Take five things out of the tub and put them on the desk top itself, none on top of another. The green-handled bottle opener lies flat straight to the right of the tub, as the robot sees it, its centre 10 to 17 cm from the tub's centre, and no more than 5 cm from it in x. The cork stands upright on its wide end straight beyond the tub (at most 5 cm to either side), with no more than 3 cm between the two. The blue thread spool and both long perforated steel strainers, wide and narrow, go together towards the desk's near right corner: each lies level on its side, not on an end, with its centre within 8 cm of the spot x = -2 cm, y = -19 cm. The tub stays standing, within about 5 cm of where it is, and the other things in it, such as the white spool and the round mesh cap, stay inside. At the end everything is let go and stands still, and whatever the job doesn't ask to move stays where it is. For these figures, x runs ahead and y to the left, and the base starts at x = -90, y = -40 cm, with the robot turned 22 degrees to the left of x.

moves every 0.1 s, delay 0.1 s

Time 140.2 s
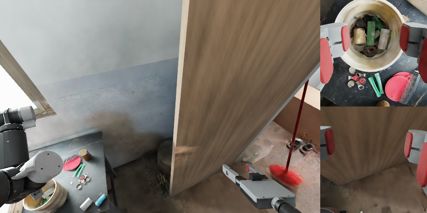C544 R607685327501567574600498501106e614608191 L354681301486597481417499556081e411597282 E500545

hold
hold
hold
hold
hold
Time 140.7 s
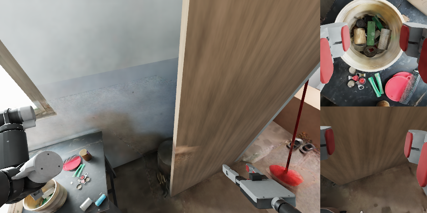C544 R607685327501567574600498501106e614608191 L354681301486597481417500556080e411597282 E500545

hold
hold
hold
hold
hold
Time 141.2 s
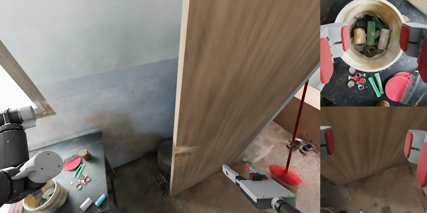C544 R607685327501567574600498501106e614608191 L354681301486597481417500556081e411597282 E500545

hold
hold
hold
hold
hold
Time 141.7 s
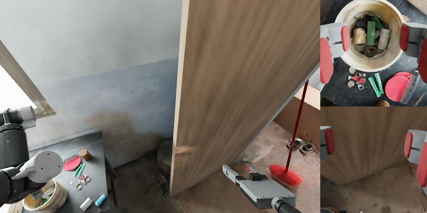C544 R607685327501567574600498501106e614608191 L354681301486597481417500556081e411597282 E500545

hold
hold
hold
hold
hold
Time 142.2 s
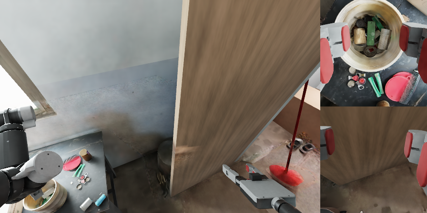C544 R607685327501567574600498501106e614608191 L354681301486597481417500556080e411597282 E500545

hold
hold
hold
hold
hold
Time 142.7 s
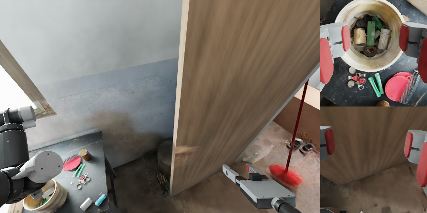C544 R607685327501567574600498501106e614608191 L354681301486597481417500556080e411597282 E500545

hold
hold
hold
hold
hold
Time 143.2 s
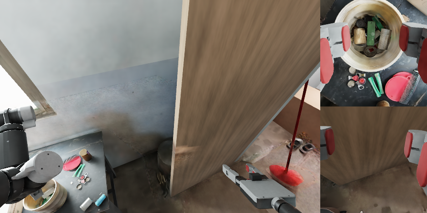C544 R607685327501567574600498501106e614608191 L354681301486597481417500556080e411597282 E500545

hold
hold
hold
hold
hold
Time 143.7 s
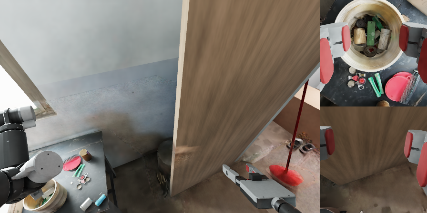C544 R607685327501567574600498501106e614608191 L354681301486597481417500556080e411597282 E500545

hold
hold
hold
hold
hold
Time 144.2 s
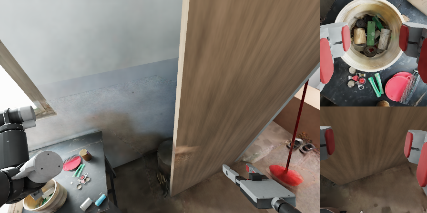C544 R607685327501567574600498501106e614608191 L354681301486597481417500556080e411597282 E500545

hold
hold
hold
hold
hold
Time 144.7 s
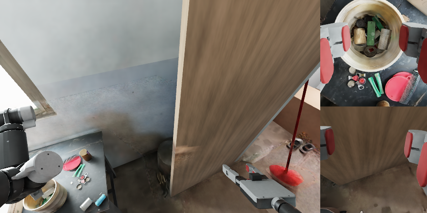C544 R607685327501567574600498501106e614608191 L354681301486597481417500556079e411597282 E500545

hold
hold
hold
hold
hold
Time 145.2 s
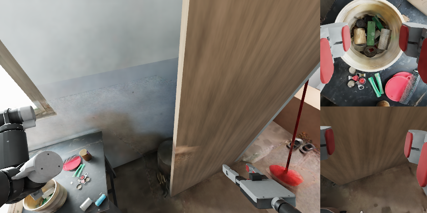C544 R607685327501567574600498501106e614608191 L354681301486597481417500556079e411597282 E500545

hold
hold
hold
L505501507504519499500
L511501514509538499500
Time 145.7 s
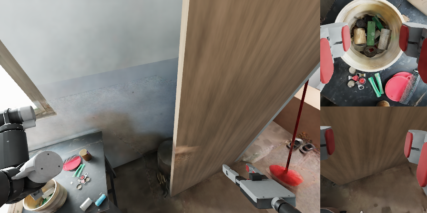C544 R607685327501567574600498501106e614608191 L354681301486597483421499561079e411598280 E500545

L515502514510542499500
L515503513509541499500
L514503513510541498495
L513502514510542498494
L512501514510541499500
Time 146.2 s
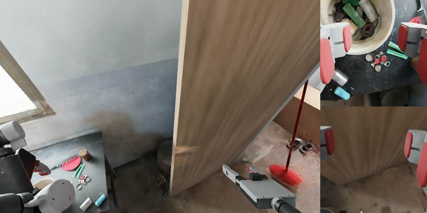C544 R607685327501567574600498501106e614608191 L362682309487598514489485598074e419608266 E500545

L512502514510542499500
L508505511509539499500
L508507509508535499500
L505518505504519500500
L500529501
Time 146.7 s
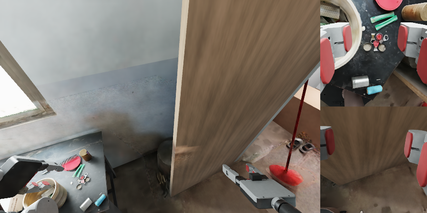C544 R607685327501567574600498501106e614608191 L367685317506594533555469578073e407615255 E500545

L502534500
L501535499
L501530498
L502524499
L501519500
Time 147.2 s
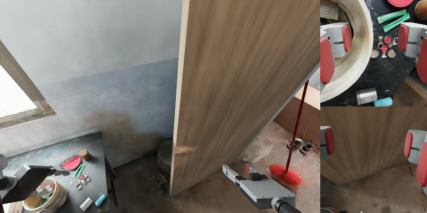C544 R607685327501567574600498501106e614608191 L368701318506594533556469577074e409617248 E500545

L501516499
L501513499
L500510499
L500508500
L500508500
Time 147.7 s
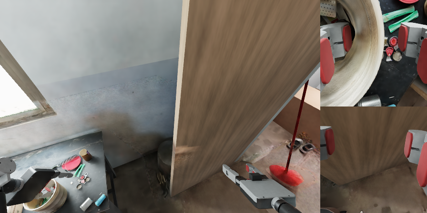C544 R607685327501567574600498501106e614608191 L368709318506594533556469577075e409618246 E500545

L498507500
L498506501
L498505501
L498505501
L498499500
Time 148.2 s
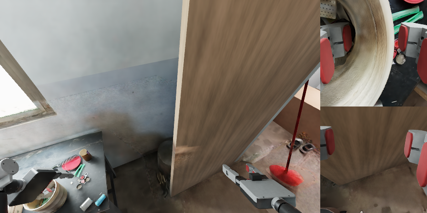C544 R607685327501567574600498501106e614608191 L367712318506594533556469577075e408618246 E500545

L498493500
L499485501
L499478501
L499472501
L500469501
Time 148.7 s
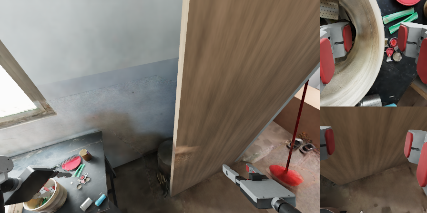C544 R607685327501567574600498501106e614608191 L367705318507594532556470577074e407618248 E500545

L499464501
L499460501
L498462502
L498465502
L495478495497483501500e517491522
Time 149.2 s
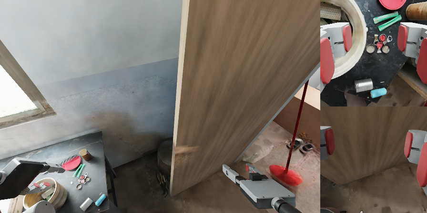C544 R607685327501567574600498501106e614608191 L367686317507594532555470577074e407615255 E500545

L491491489493466501500e536488524
L492496486491460501500
L492498486491459501500
L492498486491459501500
L492498485491459501500
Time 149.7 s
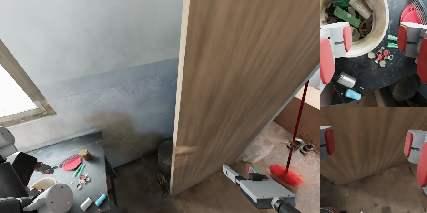C544 R607685327501567574600498501106e614608191 L361682309488598515493484598074e419609266 E500545

L491498486491459502505
L489498485490458502505
L489498486490460501500e477483526
L489498486491461501500e469482525
L493498492495478501500
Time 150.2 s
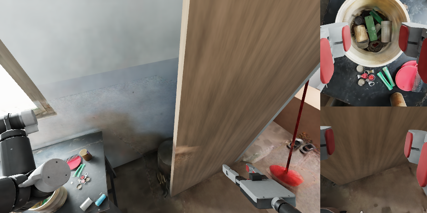C544 R607685327501567574600498501106e614608191 L356681301485598485424498565078e417600278 E500545

L497498499499496500500
hold
hold
hold
L500500500500500500505
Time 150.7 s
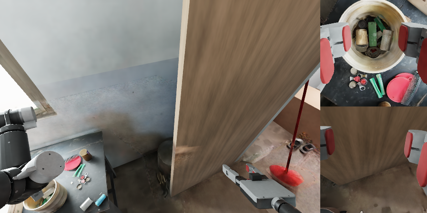C544 R607685327501567574600498501106e614608191 L355681299486597480417499555077e412597281 E500545

hold
hold
hold
hold
hold
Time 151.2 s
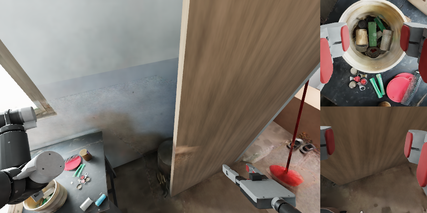C544 R607685327501567574600498501106e614608191 L355681299486597480417499555081e412597281 E500545

hold
hold
hold
hold
hold
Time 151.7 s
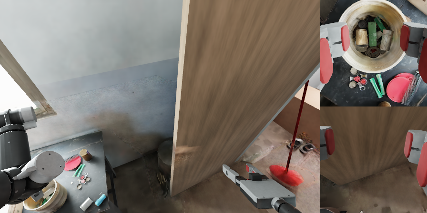C544 R607685327501567574600498501106e614608191 L355681299486597480417499555081e413598281 E500545

hold
L505501508505518498500
L510501517510536496500
L511501518511540496496
L511502517511541495500
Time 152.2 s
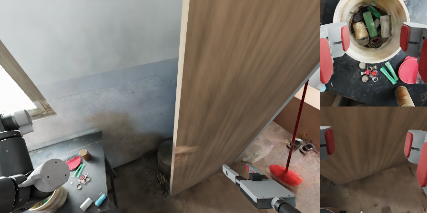C544 R607685327501567574600498501106e614608191 L358681304486599494441497581078e416601277 E500545

L511502517511540495500
L510501517511539496500
L509502517511540496500
L508502516511540495500
L506506513509534496500
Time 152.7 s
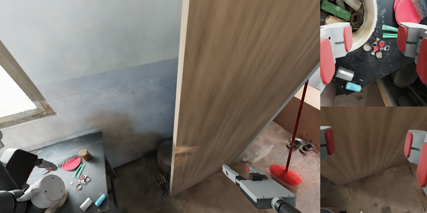C544 R607685327501567574600498501106e614608191 L364682315503597522517478596074e410609268 E500545

L504511510507527497500
L502522505504514498500
L500531502
L502533498
L502532498
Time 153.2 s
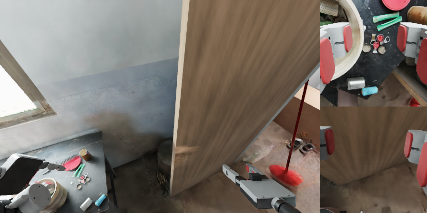C544 R607685327501567574600498501106e614608191 L366693319514595528545468583074e401612261 E500545

L501528499
L501524500
L501521500
L502520500
L502514500
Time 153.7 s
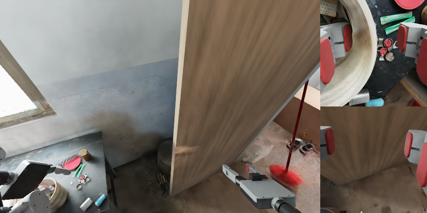C544 R607685327501567574600498501106e614608191 L366707320515595528545468584073e401614257 E500545

L501508499
L500506500
L500506500
L500506500
L500506500
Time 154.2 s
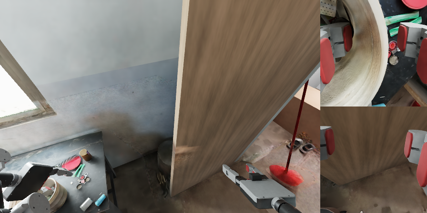C544 R607685327501567574600498501106e614608191 L366711320515595528544468584073e401615256 E500545

L500506499
L499506499500501500500
L497504501500505500500
L495502501500508500500
L496501500500505501500
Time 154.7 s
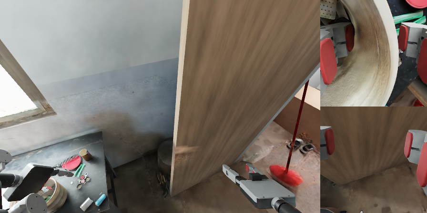C544 R607685327501567574600498501106e614608191 L366714320517595527548468582073e399614256 E500545

hold
hold
hold
hold
L500497500499500500500
L500494499
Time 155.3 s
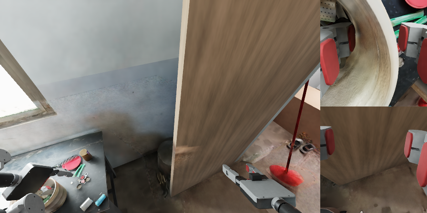C544 R607685327501567574600498501106e614608191 L365714320516595526550469581073e397614256 E500545

L501494500
L502494500
L502494499
L502494499
L501486499
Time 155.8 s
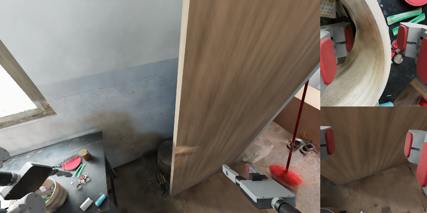C544 R607685327501567574600498501106e614608191 L366711319516595526551470580074e398614257 E500545

L500478500
L500473501
L500470501
L499465501
L499461501
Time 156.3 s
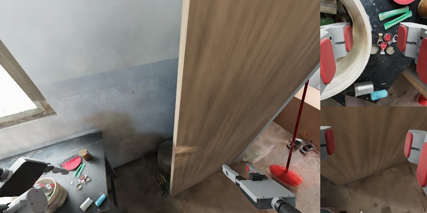C544 R607685327501567574600498501106e614608191 L366698318517595525551470580073e399613260 E500545

L499464501
L499467501
L495479495496484502500
L492491489492468504500
L494496486491463504500
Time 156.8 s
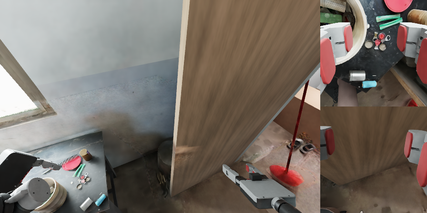C544 R607685327501567574600498501106e614608191 L364683316510597523535475590073e401609266 E500545

L493498485491461505500
L493499484490460505500
L494499485490461505500
L493499484489461505500
L492499483489460505505
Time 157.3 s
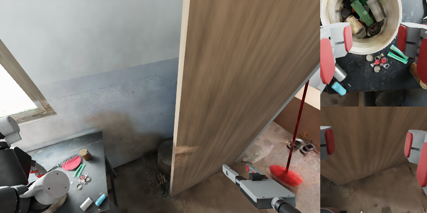C544 R607685327501567574600498501106e614608191 L359682306489599503462493592073e415605273 E500545

L491498485490462505508
L492499486490464504500
L495499493495480503500
L499499499499497501500
hold
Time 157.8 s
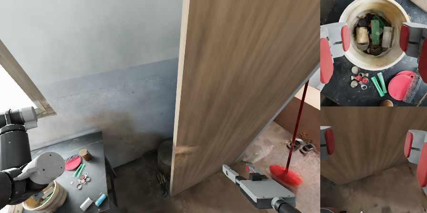C544 R607685327501567574600498501106e614608191 L355681300486597481419500558080e412598281 E500545

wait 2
L496503497499500501484
L493507493498501501484
L493509491498501502480
L492510491498501502484
L494511493498501501493
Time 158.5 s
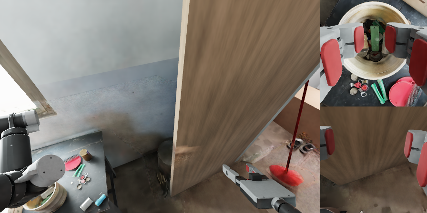C544 R607685327501567574600498501106e614608191 L352684297484596479419499559041e412599279 E500545

L495512494498501502486
L497520495
L498527497
L499530498
L500531498
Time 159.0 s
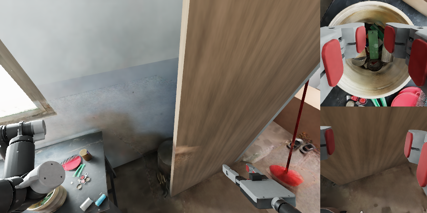C544 R607685327501567574600498501106e614608191 L350695296481596477420498560033e411603276 E500545

L500526497498500501500
L498520496497500502500
L497517496496501503500
L497515495495500504500
L498515494494500505500
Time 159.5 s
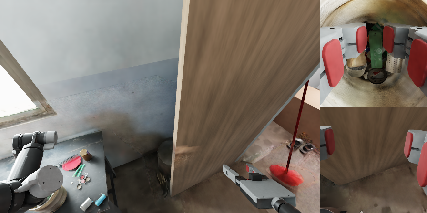C544 R607685327501567574600498501106e614608191 L350708294478594472420499560031e409604274 E500545

L496514496495501505500
L497507498497501502500
hold
hold
hold
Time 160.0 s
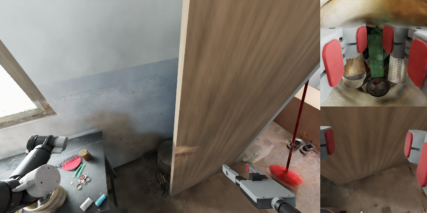C544 R607685327501567574600498501106e614608191 L349712292473591467420498560031e406603276 E500545

hold
hold
hold
L500502500
L500505500501499500500
L500505500
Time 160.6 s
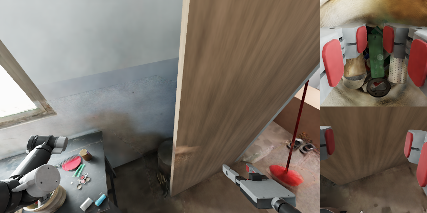C544 R607685327501567574600498501106e614608191 L348712292473591467420498560029e406603276 E500545

L500504500501499499500
L500504500
L500505499500499500500
L500503500
L500500500
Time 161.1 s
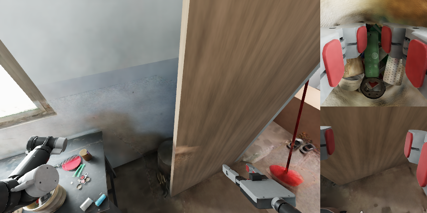C544 R607685327501567574600498501106e614608191 L348714293474591468419497559029e405603276 E500545

L500500500 B500500500
L501496500
L500495500
hold
hold
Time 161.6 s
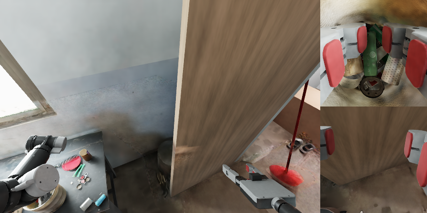C544 R607685327501567574600498501106e614608191 L348713294474591469419497559031e405603276 E500545

hold
L501497501
L502493502
L502492503500500500492
L503492504500500500492
L504487505
